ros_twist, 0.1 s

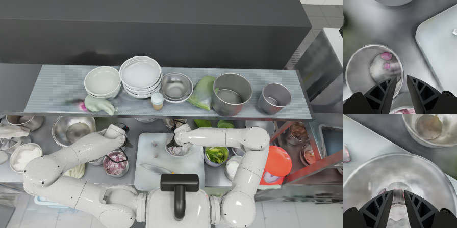R 384 -6 73, 24 14 -96, 50 -87 0, 18. L 367 296 116, 29 2 -96, -42 -90 -14, 26. Camera -81 35 1244, 49 0 -87, 2 -100 2

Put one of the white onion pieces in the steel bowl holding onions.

right_twist: {linear: {x: 0.000, y: 0.000, z: -0.003}, angular: {x: 0.00, y: 0.00, z: 0.00}}
right_gripper: {position: 0.030}
left_twist: {linear: {x: 0.000, y: 0.000, z: 0.000}, angular: {x: 0.00, y: 0.00, z: 0.00}}
left_gripper: {position: 0.026}
